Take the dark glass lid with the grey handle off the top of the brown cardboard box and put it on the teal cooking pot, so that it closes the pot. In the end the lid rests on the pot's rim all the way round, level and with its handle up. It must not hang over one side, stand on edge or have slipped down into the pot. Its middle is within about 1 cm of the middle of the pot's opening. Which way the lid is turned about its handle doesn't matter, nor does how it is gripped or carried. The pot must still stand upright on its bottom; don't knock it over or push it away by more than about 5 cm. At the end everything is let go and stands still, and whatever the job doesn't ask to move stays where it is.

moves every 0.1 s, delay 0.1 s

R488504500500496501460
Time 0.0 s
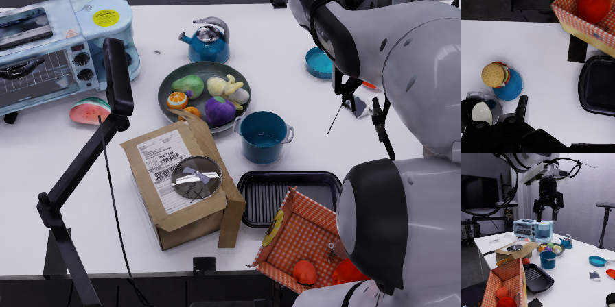C554 R568688410522594475402520491088e552608309

R475508500501493503460
R466511499502491503460
R467510498502491503460
R467510499502491504468
R479507500501494503477
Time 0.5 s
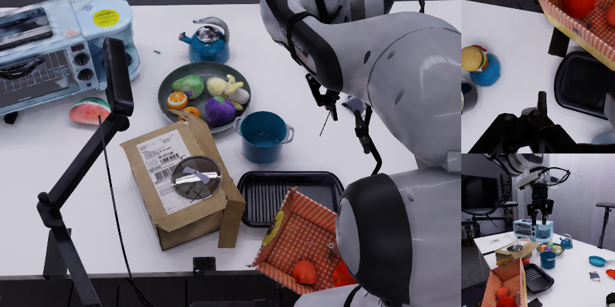C554 R554692410521596479404516477053e552608307

R480508499501494502487
R474509499502492503500
R464513499502490504500
R479508499501494503500
R481508500501494503500
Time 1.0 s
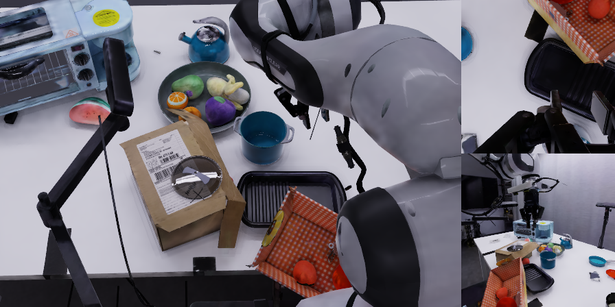C554 R541697410519597484408512464035e552608305

R474510501501492503500
R464514499502490503500
R478509500501494502500
R481509501501495503500
R475511501501492504500
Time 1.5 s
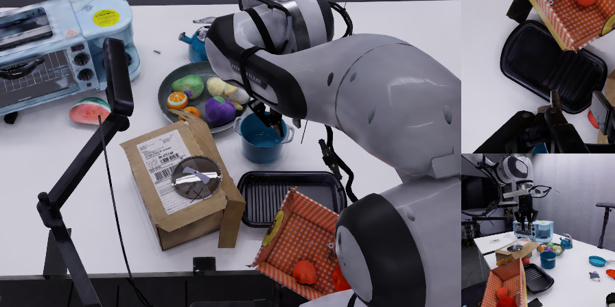C554 R528702410516598488413508451035e551608306

R465516500502490504500
R478510499501494502500
R481509500501494502500
R475512501501492503500
R465518500501491504500
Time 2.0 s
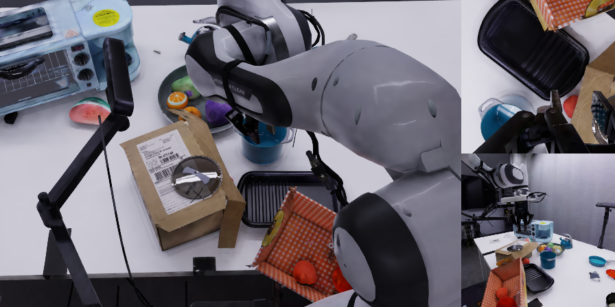C554 R514708410512599492421505439035e550608308

R479512500501494503500
R482510501501494503500
R476512500501492503500
R466519499501490504500
R479513501501494503500
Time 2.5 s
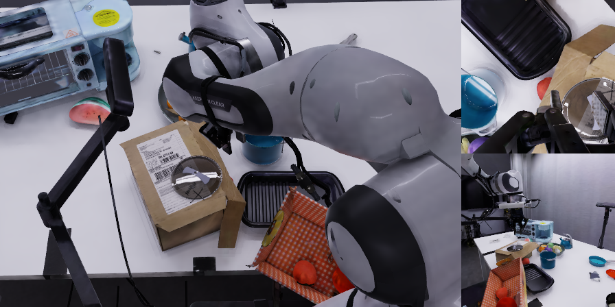C554 R500715409508600496431502427035e549608312

R483511501501495503500
R480512500501493503500
R475516499501493503500
R482514501501494502500
R489506501501496502500
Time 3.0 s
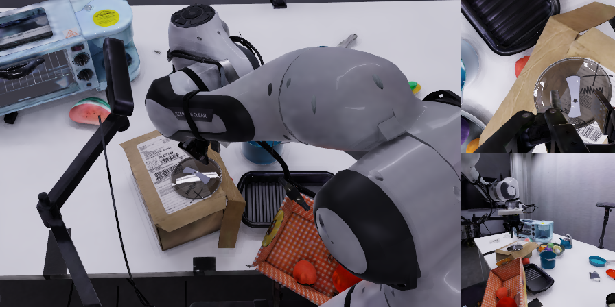C554 R489723409503600498441500420035e546609318

R490505500501497501500
R491506500501497501500
R492507501500498501500
R494505501500498501500
R493504501500498501500
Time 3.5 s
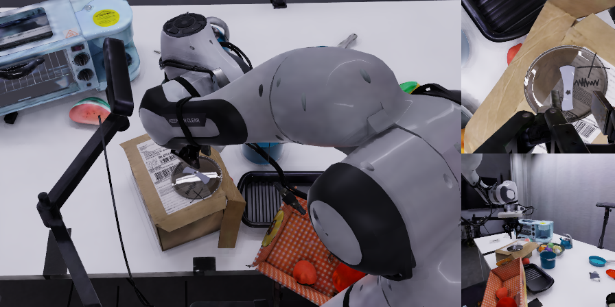C554 R485726410502600499445500416035e545609320

R492504500501498501500
R493504500500498501500
R496503501
R498501501
hold
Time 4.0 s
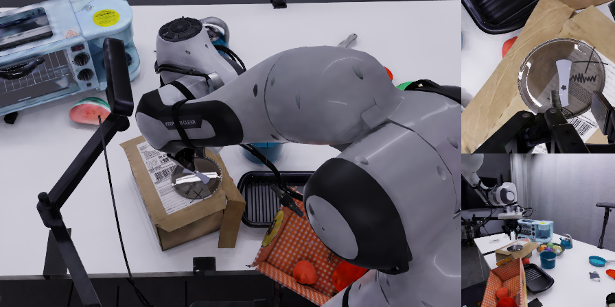C554 R482728409501600499448500415035e544609322

hold
hold
R499511502502500500500
R498519503503500499500
R499519503
R499513503502500499500
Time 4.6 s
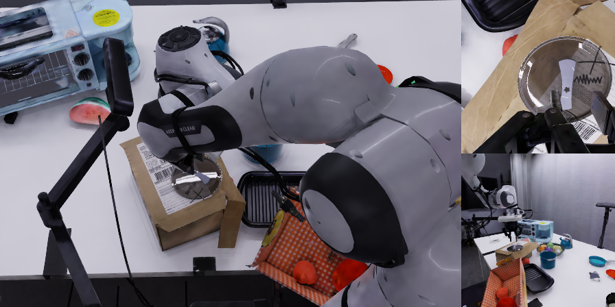C554 R481733410501600501448502415035e543610324

R501509502
R501512501502501499500
R500512501
R500507502501500499500
R500505501
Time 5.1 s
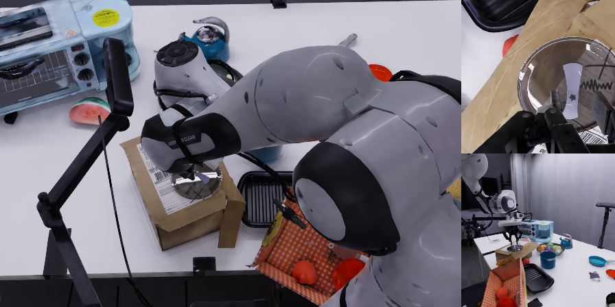C554 R481738411502600503447504415035e542610327

R500506501
R500508501
R500507501
R500504501501500500466
R501502501501500499466
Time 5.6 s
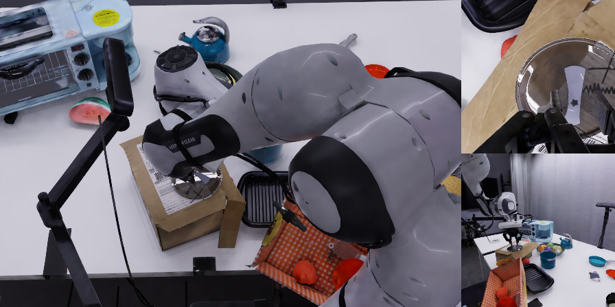C554 R481741411502600504448504415033e541611329

R501501500501500499469
R500501500500501500479
R500500500500501500488
R500500500500500500489
R500500500500500500489
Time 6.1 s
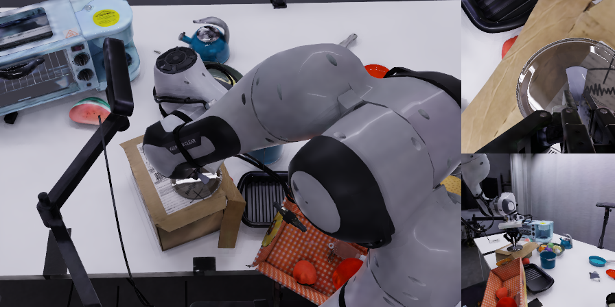C554 R481741411503600504447505415012e541611329

R500500500500500500489
R500491500
R501482500
R508472507499500501490
R515469514
R522479523
R523489523499500501490
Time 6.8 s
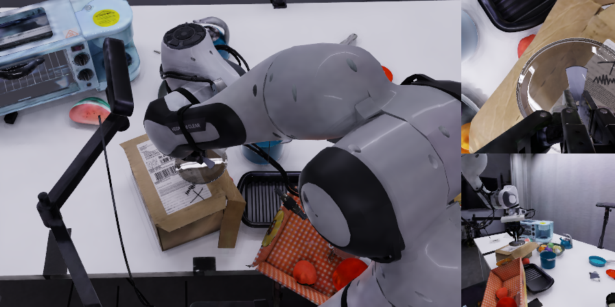C554 R484731415502600504447505415012e543610325

R522494523
R513496515
R512497515499499501490
R516500519
R526499528
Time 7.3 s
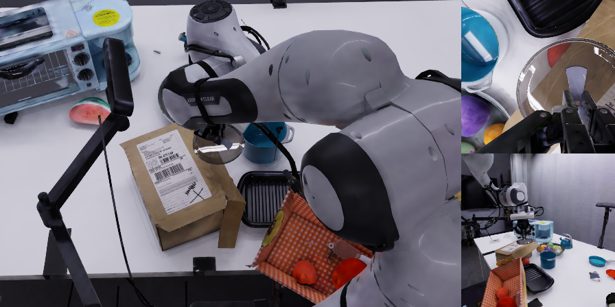C554 R495728426501600504448503415012e545610328

R515500517
R511502514499500501490
R516503518
R526504529499500502490
R514503518
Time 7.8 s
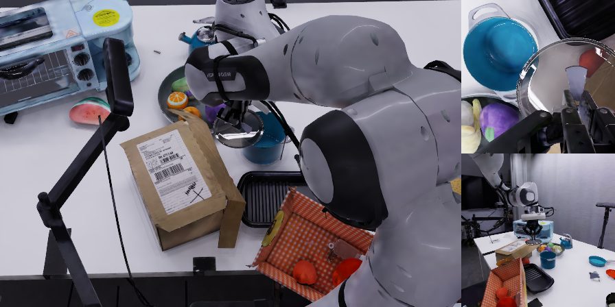C554 R506729437499600503447502415012e545612334

R510505515
R515507517
R524510526500500501490
R515508518
R506507510
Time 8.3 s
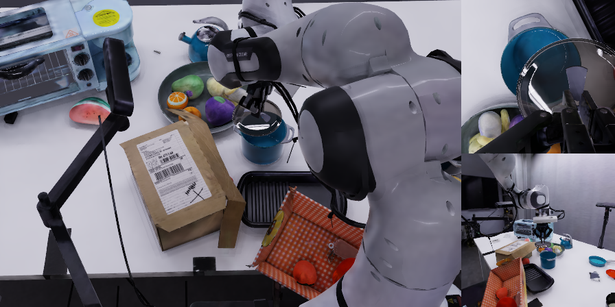C554 R516733447498600502447501415012e546614342

R505508508
R510511512
R510511511
R504505506
R502504503
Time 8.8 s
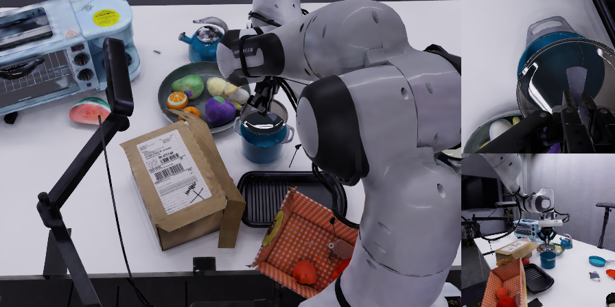C554 R520738452497600502447500415012e546617348

R502505503
R502508503
R502507503
R501506502
R502505502
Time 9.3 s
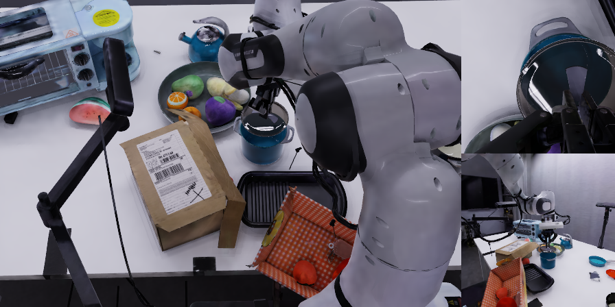C554 R520741453497600502447500415012e546618350

R501503502
hold
hold
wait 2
R499508500
R499514501
